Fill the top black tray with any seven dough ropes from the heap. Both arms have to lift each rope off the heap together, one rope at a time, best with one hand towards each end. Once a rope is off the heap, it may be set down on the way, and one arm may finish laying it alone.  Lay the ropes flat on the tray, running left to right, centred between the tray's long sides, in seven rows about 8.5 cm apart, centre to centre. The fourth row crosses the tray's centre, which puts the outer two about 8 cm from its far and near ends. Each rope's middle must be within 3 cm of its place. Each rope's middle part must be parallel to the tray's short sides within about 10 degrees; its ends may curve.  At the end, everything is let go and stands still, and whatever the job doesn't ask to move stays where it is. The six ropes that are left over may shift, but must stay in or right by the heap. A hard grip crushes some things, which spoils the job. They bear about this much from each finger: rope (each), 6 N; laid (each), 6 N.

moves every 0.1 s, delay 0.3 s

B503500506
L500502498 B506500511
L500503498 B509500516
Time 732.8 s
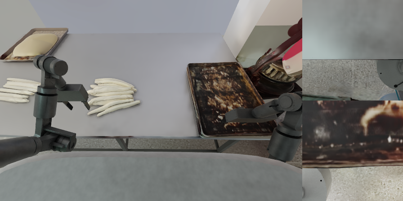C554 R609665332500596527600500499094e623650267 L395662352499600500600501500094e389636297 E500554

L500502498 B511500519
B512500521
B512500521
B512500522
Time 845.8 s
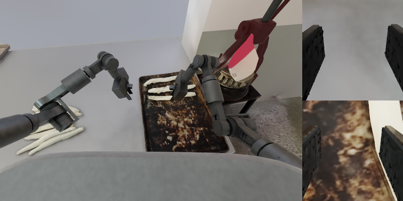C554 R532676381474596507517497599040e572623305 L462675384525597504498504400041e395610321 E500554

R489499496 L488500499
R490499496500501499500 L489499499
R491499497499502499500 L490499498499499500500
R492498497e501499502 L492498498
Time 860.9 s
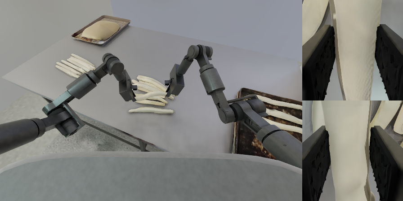C554 R525668383472596501505500600025e577613314 L471672377524597505518501402026e402616318 E500554

hold
B499497495
B498492490
B497488485
B496484483
B496482481
B496482481
B496481480
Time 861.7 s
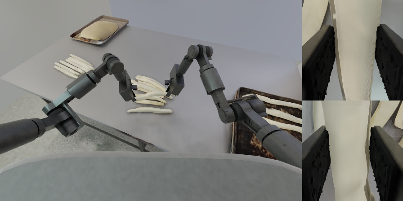C554 R525668383472596501505500600025e577613315 L471672377524597505518501402026e402615318 E500554

B496481480
B495481480
B495482480
B495482480
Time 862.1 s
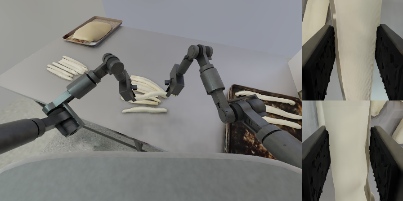C554 R525668383472596501505500600025e577613314 L471672377524597505518501402026e402615318 E500554

B496482480
B497482481
B497481481
B498481481
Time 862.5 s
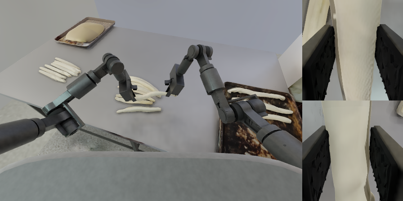C554 R525668383472596501505500600025e577613315 L471672377524597505518501402026e402615318 E500554

B498481480
B498481480
B498481480
B498481480
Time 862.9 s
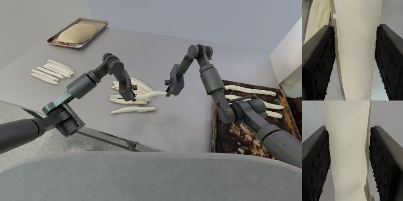C554 R525668383472596501505500600025e577613315 L471672377524597505518501402026e402615318 E500554

B498481480
B498481480
B498482480
B498482480
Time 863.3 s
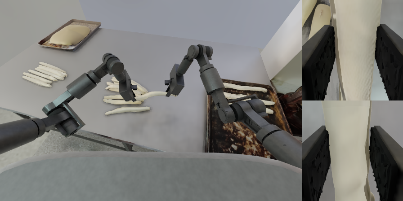C554 R525668383472596501505500600025e577613315 L471672377524597505518501402026e402615318 E500554

B498482481
B498481481
B499481481
B499481480
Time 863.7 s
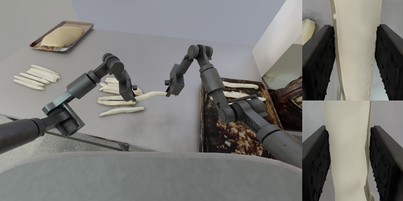C554 R525668383472596501505500600025e577613315 L471672377524597505518501402026e402615318 E500554

B500481480
B500481480
B500481480
B500481480
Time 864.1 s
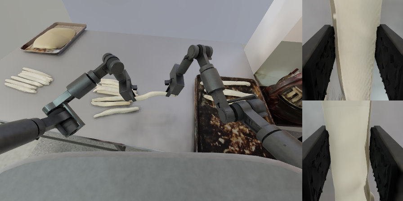C554 R525668383472596501505500600025e577613315 L471672377524597505518501402026e402615318 E500554

B500481480
B500481480
B500481480
B500481481
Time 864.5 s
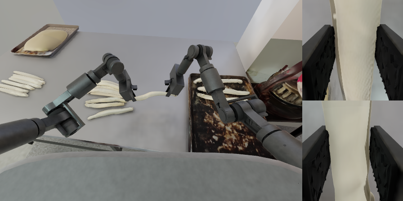C554 R525668383472596501505500600025e577613315 L471672377524597505518501402026e402615318 E500554

B500481481
B500481481
B501481481
B501482480
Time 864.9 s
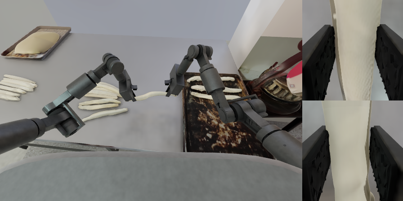C554 R525668383472596501505500600025e577613315 L471672377524597505518501402026e402615318 E500554

B502482480
B502482480
B502481480
B502481480
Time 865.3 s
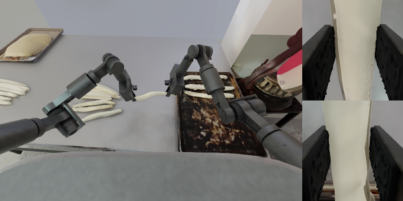C554 R525668383472596501505500600025e577613315 L471672377524597505518501402026e402615318 E500554

B502481480
B502481480
B502481480
B502481480
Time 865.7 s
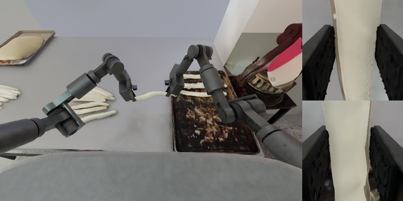C554 R525668383472596501505500600025e577613315 L471672377524597505518501402026e402615318 E500554

B502481481
B503482481
B503482481
B504482480
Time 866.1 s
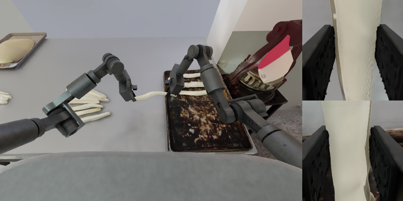C554 R525668383472596501505500600025e577613315 L471672377524597505518501402026e402615318 E500554

B504482480
B504481480
B504481480
B504481480
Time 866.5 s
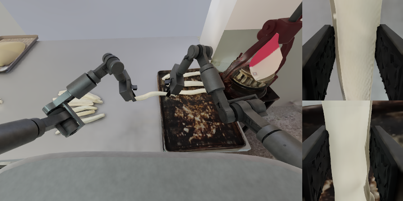C554 R525668383472596501505500600025e577613315 L471672377524597505518501402026e402615318 E500554

B504481480
B504482480
B504482480
B504482480
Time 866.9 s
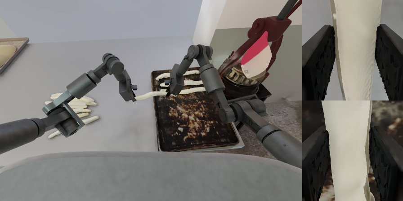C554 R525668383472596501505500600025e577613315 L471672377524597505518501402026e402615318 E500554

B504482481
B504482481
B505482480
B506482480
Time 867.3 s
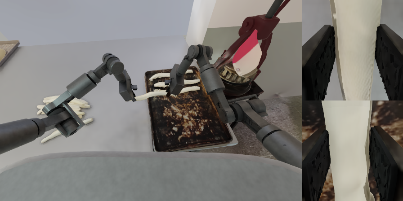C554 R525668383472596501505500600025e577613315 L471672377524597505518501402026e402615318 E500554

B506482480
B506482480
B506482481
B506482481
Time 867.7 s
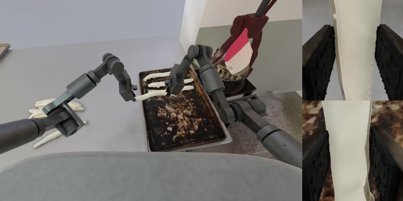C554 R525668383472596501505500600025e577613315 L471672377524597505518501402026e402615318 E500554

B506482481
B506482480
B506482480
B506482480
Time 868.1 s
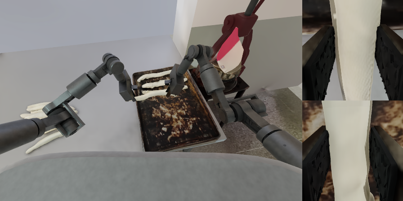C554 R525668383472596501505500600025e577613315 L471672377524597505518501402026e402615318 E500554

B506482480
B505487486
B503492491
B502496495
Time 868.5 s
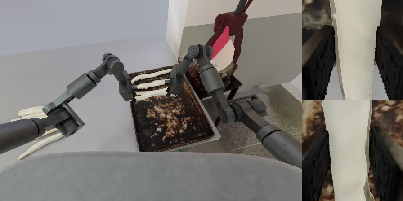C554 R525668383472596501505500600025e576613315 L471672377524597505518501402026e401615318 E500554

hold
hold
hold
hold
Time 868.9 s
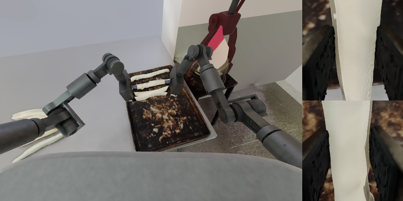C554 R525668383472596501505500600025e577613315 L471672377524597505518501402026e402615318 E500554

R505504501500498500500 L504503500500498501500
R509507502 L509506499500497501500
R510507503500497500500 L512507498500497500500
R510507504500497500500 L511507498
R510507504500497500500 L512507497500497500500
R510507504500496501500 L512507497500496500500
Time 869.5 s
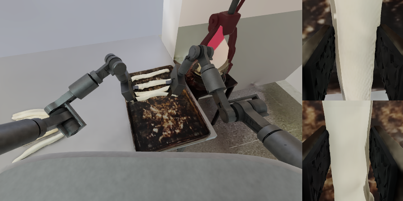C554 R528670384472596500501500600025e579613315 L474673377523597506521501402025e405616318 E500554

R509508504500496501500 L512506497500496500500
R508507504500497500500 L511506497500496500500
R508507505500497500500 L510507497500497500500e504499500
R508508505500496500500 L510508497500497500500e504499501
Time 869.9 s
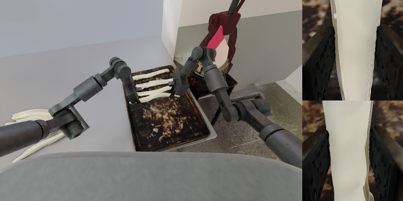C554 R532673385472596498496500600025e581612316 L478676376522597507526501404025e408617317 E500554

R508509504500496500500 L510508497500496500500
R508510504500496501500 L510509497500496501500
R507510504499497501500 L510510497500497501500
R506510504499497500500e497494503 L509510497500497500500
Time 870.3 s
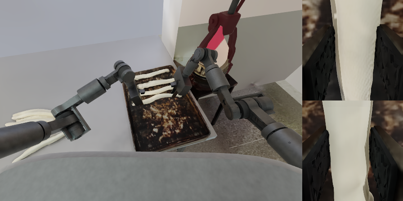C554 R535676387472596497490500600025e583610317 L482680375521597508532501405025e410618316 E500554

R505510504500497500500e496495502 L506511497500497500500
R503511503500498501500 L505512497500497500500
R504511502 L503512498
R504511502500499500500 L502512499
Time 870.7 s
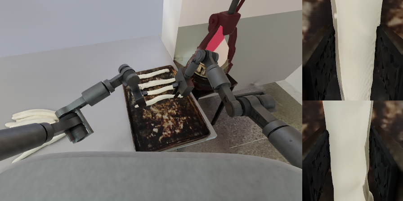C554 R538681389472596495485501599025e583608319 L486684373520597509536501407025e413620314 E500554

R503511501 L501510499
R502509500 L500509499
R502507500 L500507500
R502506500 L500505500
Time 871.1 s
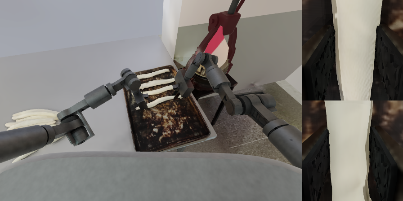C554 R538685390470595494484501599025e583607319 L486689373520598509538501408025e414621313 E500554

R501504500500500500510 L500502500500500500514
R501502499500500499510 L500501500500500500514
L500501500500500500505
hold
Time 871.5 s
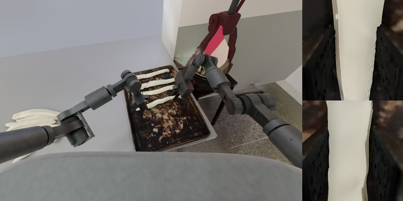C554 R538687391470595495484500599031e583606320 L487690373520597509538501407034e414622312 E500554

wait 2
R502495500 L499494499
R503489501 L498489499
R503487501500500500506 L497488499
R503487501500500500506 L497488499
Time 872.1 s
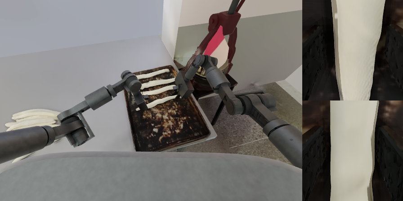C554 R539687390471596495484500599035e584607319 L487690373521597509538501407039e414622312 E500554

R501487499 L496487500
R499486498 L495487501
R495488497500501500500 L494488502500503500500
R492491495500503500500 L494489502499505500500
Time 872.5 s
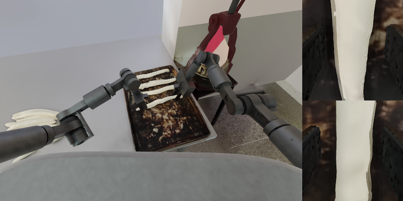C554 R540681390471596495484500599041e584607319 L486685372520597509537501407039e413621313 E500554

R491493494500504500500e488510491 L494489503499507500500
R489495493500504500500e486510490 L493489504500509499500
R487498492500505499500 L491491505500510499500
R488499493500505499500 L490492505500511500500
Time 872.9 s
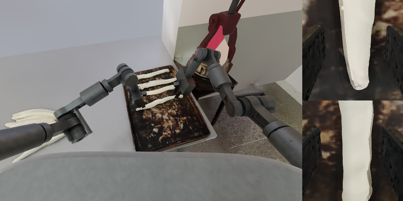C554 R538677389471596496488500599041e582609318 L484680373521597507530500405039e411619315 E500554

R488499493500505500500 L490493505500511500500
R488500493500505499500 L490494505500512499500
R487501492500506499500 L489496506500512499500
R487500492501506500500 L488497507500512499500
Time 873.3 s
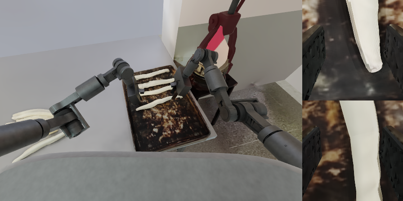C554 R533676386472596499496500600041e578613314 L480676375523597504514500401039e408615318 E500554

R488501492501505500500 L488499507500512499500
R488501492500505499500 L488500506500512499500
R488500493500505499500 L488500506500511500500
R488500493500505499500 L489499506500510500500
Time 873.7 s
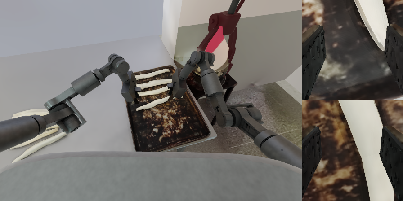C554 R528676383472596502505499600041e574617310 L475675377524597499495500400039e405611321 E500554

R493501495500503500500 L494499504500506499500
R493500496500502500500 L494499503500505499500
R492499496500503499500 L492499504500507500500
R493499496500503500500 L492498504500506500500
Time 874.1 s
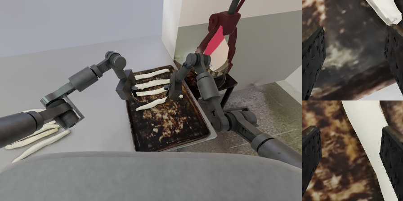C554 R523676380473596504511499599041e571619308 L471675379524597495481500402039e403607323 E500554

R494498496500502500500 L494497504500505500500
R494497496500502499500 L494497503500504500500
R493497496500502500500e502501500 L494496503500504500500
R494498497e504502501 L495497503500504500500
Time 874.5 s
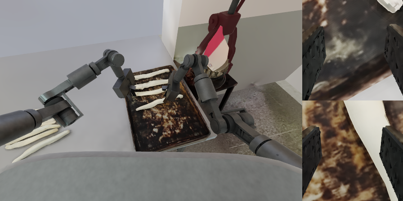C554 R521675379474596505516500599041e569620306 L468675381524597493471500404039e402605324 E500554

R495495497500501500500 L494495504
R492492495 L492492504499501500500
R491490495 L492490504
R492490496 L493490504
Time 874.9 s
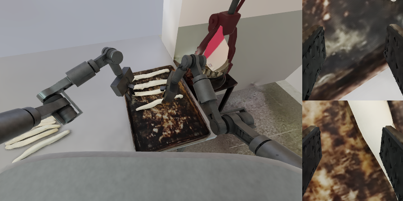C554 R518674377474596505518500598041e569620306 L466673382524597492467501406039e402602326 E500554

R496494498 L496495502
R499498499 L498498501
hold
hold
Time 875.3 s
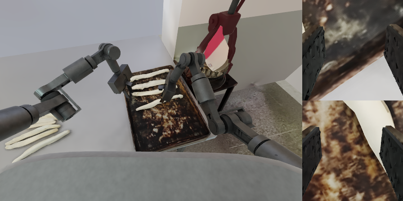C554 R515670375474596505518500598041e567619306 L463670384524597492466500406039e401600327 E500554

hold
B500504504
B499509509
B498513513
B497517515
B497518516
B497519517
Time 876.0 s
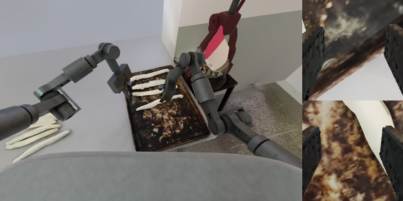C554 R515670375474596505518500598041e567619306 L463670384524597491466500406039e400600327 E500554

B497519517
B497519517
B497519517
B497519517
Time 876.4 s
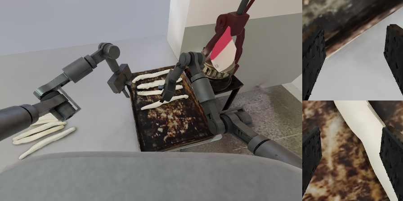C554 R515670375474596505518500598041e567619306 L463670384524597491466500406039e400600327 E500554

B497518517
B497518517
B497518517
B497519517
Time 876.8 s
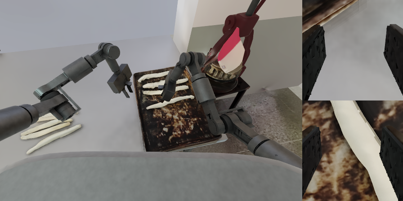C554 R515670375474596505518500598041e567619306 L463670384524597491466500406039e401600327 E500554

B497519517
B498519517
B498519517
B498519517
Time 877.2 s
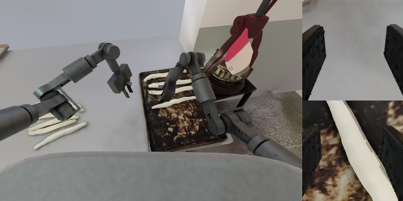C554 R515670375474596505518500598041e567619306 L463670384524597491466500406039e401600327 E500554

B499519517
B499519517
B499519517
B499519517
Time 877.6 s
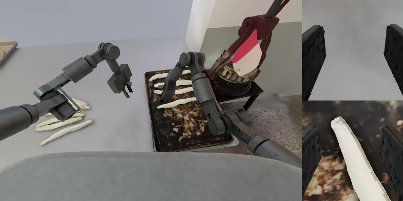C554 R515670375474596505518500598041e567619306 L463670384524597491466500406039e401600327 E500554

B499519517
B499518517
B499518517
B499518517
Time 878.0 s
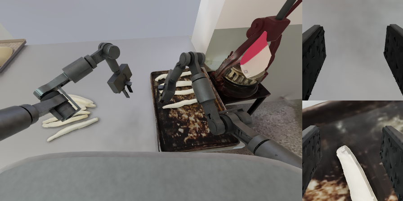C554 R515670375474596505518500598041e567619306 L463670384524597491466500406039e401600327 E500554

B499519517
B499519517
B500519517
B500519517
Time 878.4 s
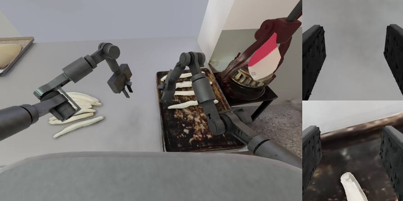C554 R515670375474596505518500598041e567619306 L463670384524597491466500406039e400600327 E500554

B500519517
B500519517
B501519517
B501519517
